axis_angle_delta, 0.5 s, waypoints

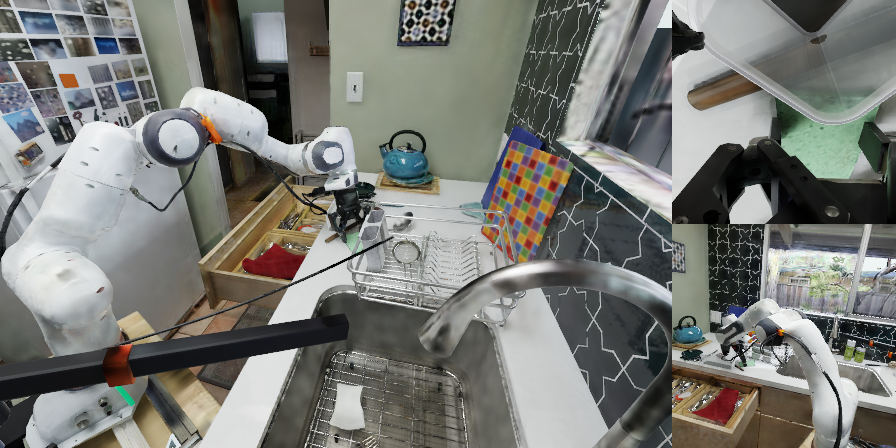R 683 -165 254, -11 -32 -94, 90 -42 4, 61. Camera -7 -683 796, 66 57 -49, 65 -76 0

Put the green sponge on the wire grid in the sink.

position: 0.2 -0.2 -0.1; rotation: 0.71 -0.64 0.30 1.2; gripper: 2.1
